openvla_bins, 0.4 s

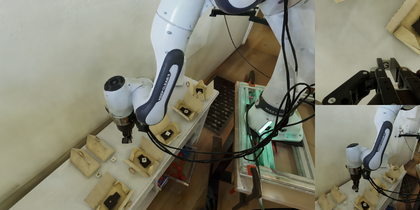R -129 157 810, 1 66 75, -2 75 -66, 17. Camera 764, 0 -66 -75

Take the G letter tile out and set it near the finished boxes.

128 136 137 128 128 128 1
